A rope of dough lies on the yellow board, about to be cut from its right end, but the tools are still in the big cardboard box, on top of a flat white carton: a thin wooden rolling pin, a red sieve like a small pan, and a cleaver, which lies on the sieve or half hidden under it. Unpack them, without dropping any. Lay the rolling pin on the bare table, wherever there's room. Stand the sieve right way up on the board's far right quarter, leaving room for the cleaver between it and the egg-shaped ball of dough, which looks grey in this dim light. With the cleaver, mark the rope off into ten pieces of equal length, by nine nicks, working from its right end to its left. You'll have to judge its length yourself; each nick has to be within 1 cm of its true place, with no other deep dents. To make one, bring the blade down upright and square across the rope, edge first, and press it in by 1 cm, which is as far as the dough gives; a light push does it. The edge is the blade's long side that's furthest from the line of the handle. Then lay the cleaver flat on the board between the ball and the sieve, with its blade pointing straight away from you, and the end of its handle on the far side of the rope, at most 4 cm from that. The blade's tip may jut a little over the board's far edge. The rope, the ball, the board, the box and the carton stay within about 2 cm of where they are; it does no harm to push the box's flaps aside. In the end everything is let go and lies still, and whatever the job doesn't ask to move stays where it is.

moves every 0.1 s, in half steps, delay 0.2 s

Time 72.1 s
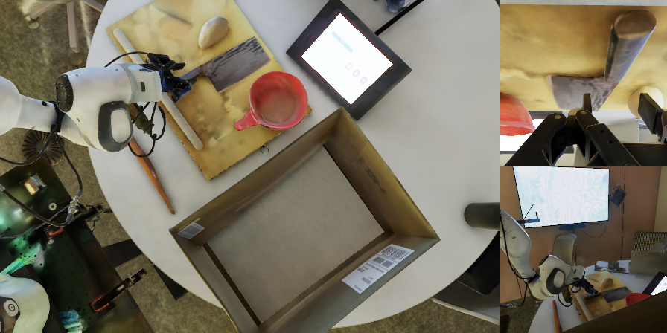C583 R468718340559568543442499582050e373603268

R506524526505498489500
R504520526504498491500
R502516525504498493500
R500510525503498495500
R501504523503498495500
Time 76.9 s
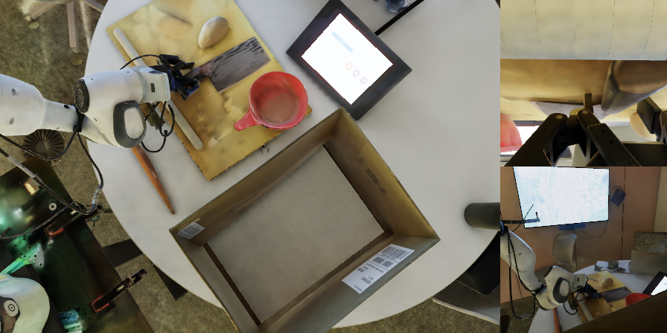C583 R473729345563563545443499582038e372621271

R496504499498498500471
R496504499498498500471
R496504499498498500471
R496504499
R496504499
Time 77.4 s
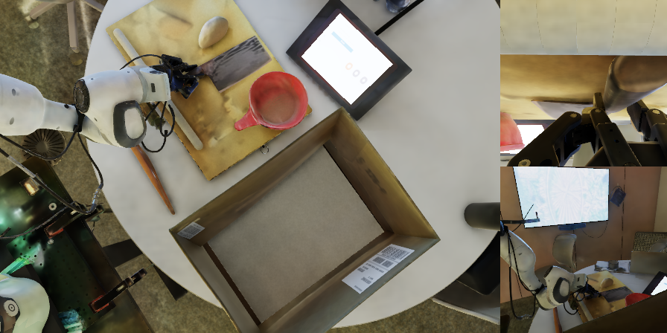C583 R473728346563563545443499582029e372621271

R496504499
R496504499
R496504499
R496504499
R496504499
R496504499
R496504499
R496504499
R496504499
R496504499
R486464488496498507490
R477422476493498513490
R457390455486496525490
R446358434481494535490
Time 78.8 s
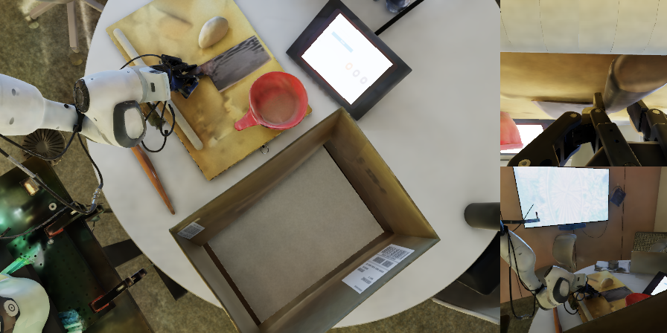C583 R472728345562564545441500581029e373615270

R459372441485496529490
R448364426483496535490
R435368410480494540490
R443398422484494533490
R439384413483492535490
